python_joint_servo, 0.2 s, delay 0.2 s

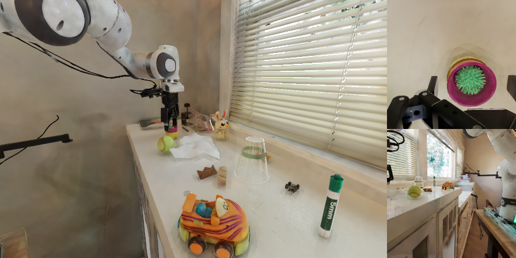R joints 4 34 18 -81 -12 113 84, 681 213 46, -1 0 -100, 86 50 -1, 88. Camera 185 -462 281, 66 70 -28, 73 -69 -1
arm.servo_j([0.063, 0.596, 0.318, -1.414, -0.208, 1.980, 1.472])
arm.gripper.move(0.088)

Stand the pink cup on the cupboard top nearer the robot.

arm.servo_j([0.062, 0.586, 0.317, -1.422, -0.205, 1.978, 1.470])
